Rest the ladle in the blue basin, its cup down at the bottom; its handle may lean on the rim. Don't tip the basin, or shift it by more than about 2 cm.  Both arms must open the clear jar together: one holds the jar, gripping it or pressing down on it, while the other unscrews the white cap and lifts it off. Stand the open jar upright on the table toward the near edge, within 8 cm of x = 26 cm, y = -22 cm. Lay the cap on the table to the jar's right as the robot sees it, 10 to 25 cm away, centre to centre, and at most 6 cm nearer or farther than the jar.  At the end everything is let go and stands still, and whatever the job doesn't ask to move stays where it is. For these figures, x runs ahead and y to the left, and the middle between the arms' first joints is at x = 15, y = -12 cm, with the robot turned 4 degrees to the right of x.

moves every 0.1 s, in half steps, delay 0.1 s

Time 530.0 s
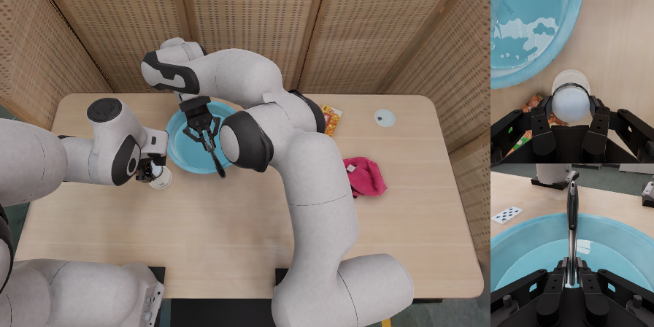C568 R472716350532558425408499461011e514624316 L429711330500600501499501400052e420563252

L498488499500500500460
L498476499
L498450499
L498434499
L498454499
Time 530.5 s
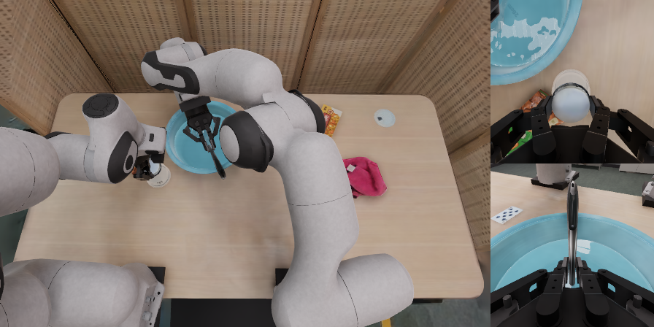C568 R472716350532558425408499461011e514624316 L428705330499600501500501400052e420563247

L501486498
L501508498
hold
L502496501
L500496500
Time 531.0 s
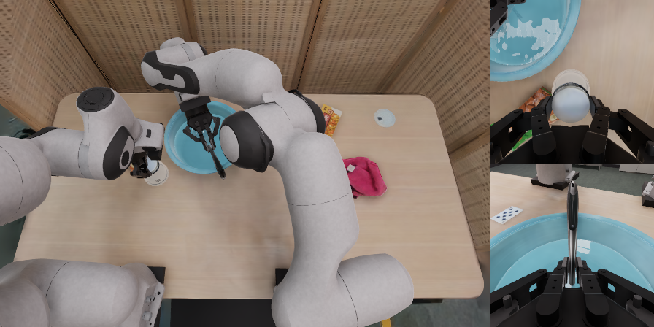C568 R472716350532558425408499461011e514624316 L428702330499600500500500400052e419563241

hold
hold
hold
R500500500500500500524 L500476500500506500490
R500500500500500500524 L500452500500510500490
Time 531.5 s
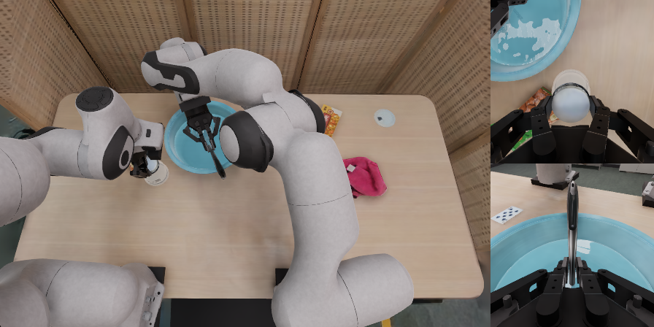C568 R472716350532558425408499461012e514624316 L428700330499600501498501400052e419564237

R500498500500500500523 L514418491500518500490
R500496500500500500515 L527406481500528500490
R500476500500500500506 L566432457500532500490
R501458498e491468486 L591462441497534500490
R509430494497514500500e509444484 L608504431497536500490
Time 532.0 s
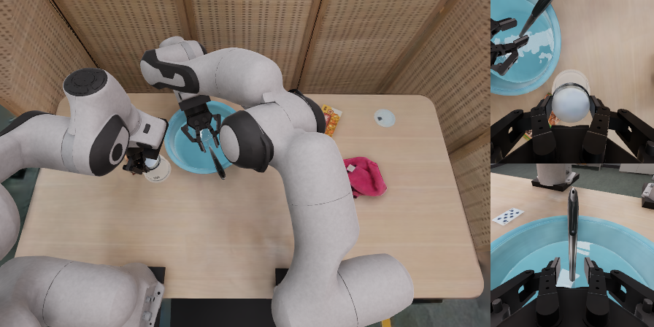C568 R472713350532558425408499461035e515622316 L438683324500600501475501403052e415567220

R520420490493526502500 L604518436500534500490
R553436477488542506540 L599530437501534498490
R580460468488548506540 L601536437503536500490
R590498455488550506540e573412470 L602538439502536501490
R584516453489548504538e553430467 L603542441500534500490
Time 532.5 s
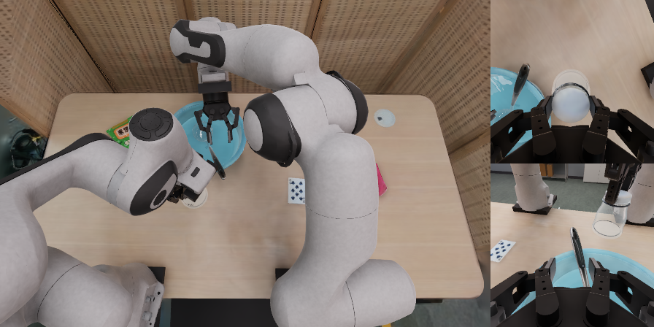C568 R484698346505552415400495492052e527605312 L465688306500600501444500417052e410568218

R573530448489546504529 L602544442500534500490
R571532441489548504520 L601544441500534500490
R565530431490550507511 L589546450500530500490
R557528425491548506500 L578546457500526500490
R542530416489546504500e528458463 L555546471500518500490
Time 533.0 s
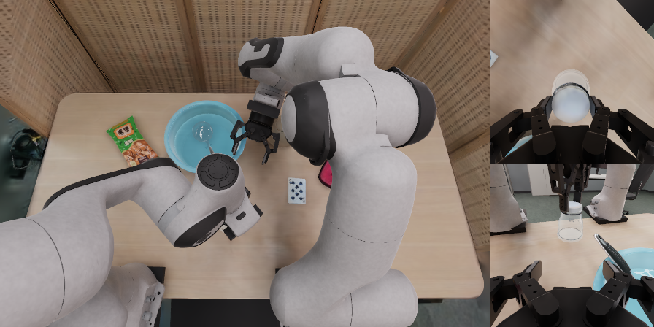C568 R503704331464541416407493536085e542592305 L490699290500600500421500439052e418564232

R534530413491548506500e521464466 L541542479500514500490
R529530409491548506500 L520534493501506498490
R528528408490548503500 L511530499
R518524418490544503500 L503520502
R512524426493538502500 L502516501
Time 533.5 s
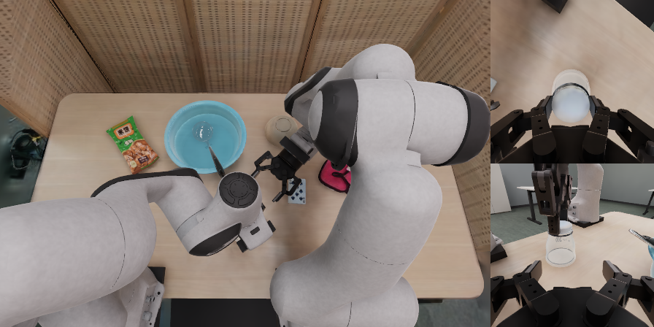C568 R512711309430530435432497573085e550585298 L497709286500600500416500446052e428564242

R507518442496528502500 L502508501
R505514454497524500500 L502506501
R505508471497518500500 L502504501
R504506475499512502500 L502504501
R502504484500508500500
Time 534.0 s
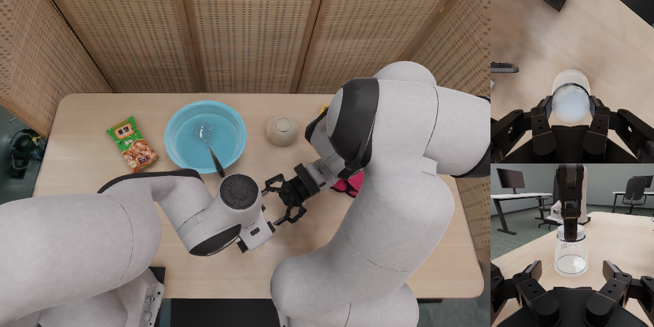C568 R514715297416526452450500587085e555583295 L497710286500600500416500446052e430564244

R501506488
R502504494
hold
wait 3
R479506489
R455512480
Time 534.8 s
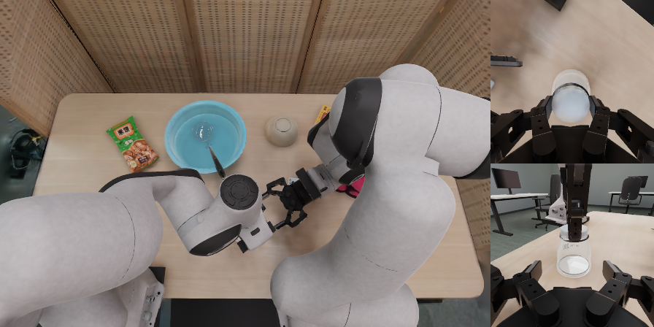C568 R513715295415526454453500588085e555583295 L497710286500600501416501446052e430564244

R439518471
R445520476
R459516481
R482508491
R484506491
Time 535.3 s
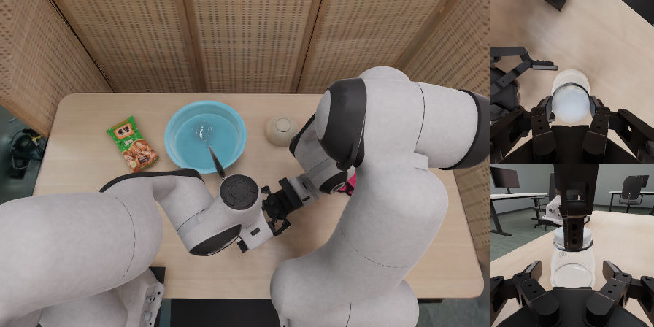C568 R502719289415526454452500588085e551584297 L497710286500600501416501446052e430564244

R482506491
R475508486
R480510490
R490506497
R492504497
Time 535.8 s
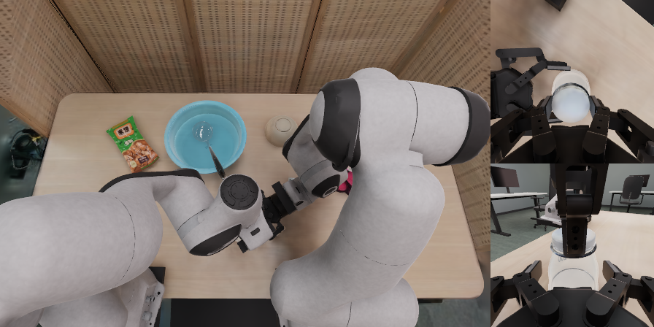C568 R497720287415526454452500588085e549585298 L497710286500600501416501446052e430564244

R489504494
R484506491
R488506493
R492504497500500500460
R494504498500500500460
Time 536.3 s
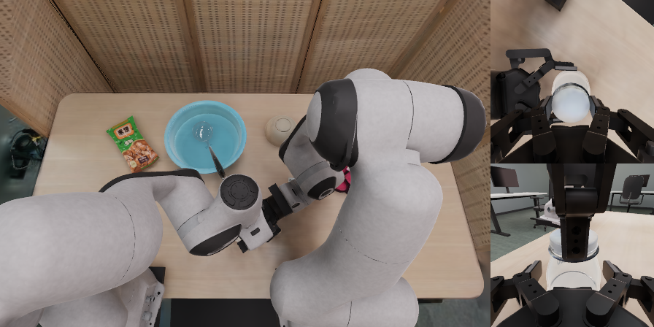C568 R495721285415526454452500588083e549585299 L497710286500600501416501446052e430564244

R497502498500500500460
R497502498500500500460
R497502498499500502460
R497502498499500502460
hold
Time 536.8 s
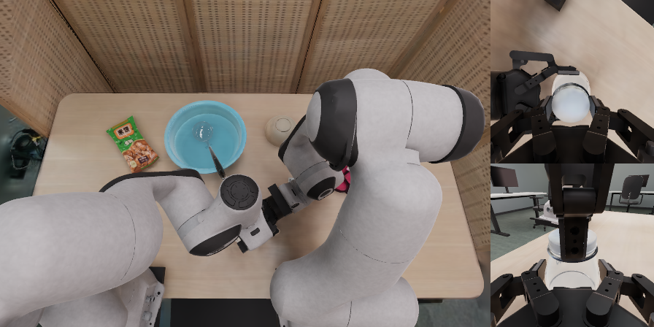C568 R495721285415526454453500588071e549585299 L497711286500600500416500446052e430564244

hold
L503498502
L503498502
L503498502
L503498502
R501500498 L503496502500466500490
R503502500 L503496502500434500490
L503496500500412500490
R502502497 L501496498500398500490
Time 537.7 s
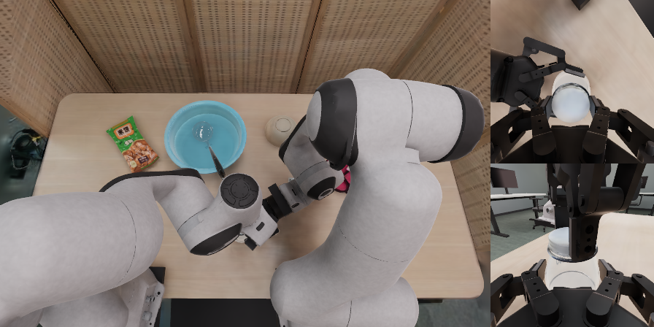C568 R495721286414525455453500588071e549586299 L497710287500600500439500420052e431564244

R502502497 L500496497502396501490
R502502497 L500496497502396501490
R501504498 L500498497500394500490
R501504498 L500498497500396500490
L499496494499442502490
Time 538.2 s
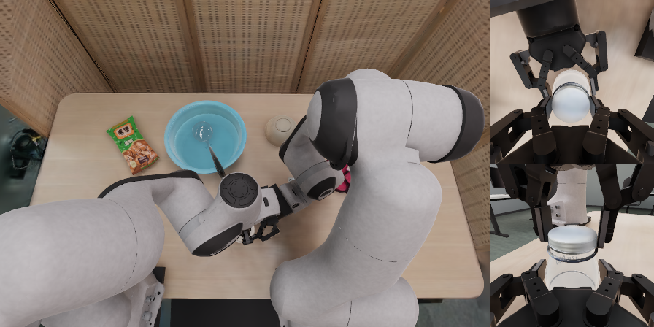C568 R495721286415525455453500588071e549586299 L498710287500600500534500406052e431564242

L498496493500488503490
R499500502 L498486496
L496478495
R500502500 L495474494
L490480493
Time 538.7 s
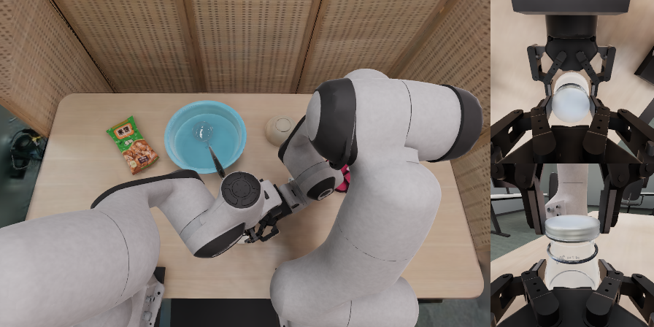C568 R495721285415525454452500588071e549586299 L499706287500600502548501412052e429564238

R503504502 L492486494
R503504502 L492490494
R502504501 L493490492
R502504501 L493492492
R502504501 L493492492
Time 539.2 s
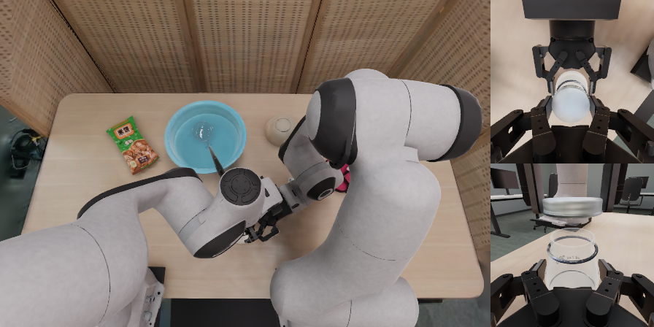C568 R495721285415525454453500588071e549586300 L498701287500600502548501412052e426564233

R502506501 L490492493
R502506501 L492494494
R502506501 L493500492
R502504501 L493504492
R502504501 L492506494
